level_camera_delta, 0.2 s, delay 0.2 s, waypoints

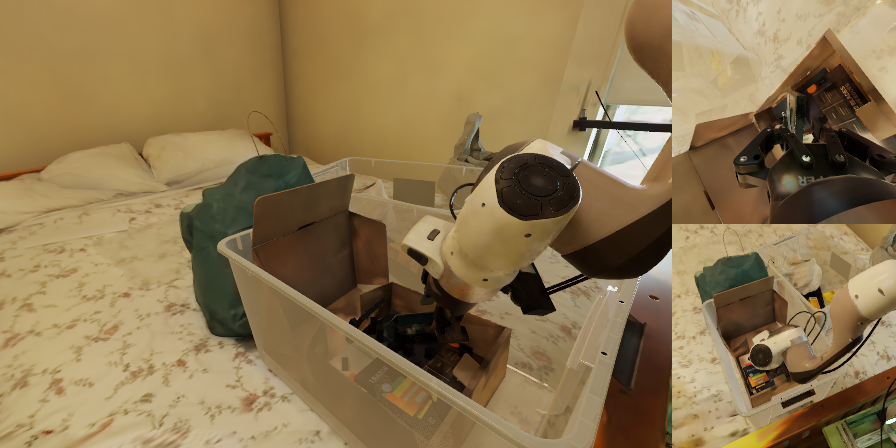R 163 383 447, -3 85 52, 9 52 -85, 47. Camera 441, 0 42 91, 100 1 0

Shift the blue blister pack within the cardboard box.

R494512507501499504499
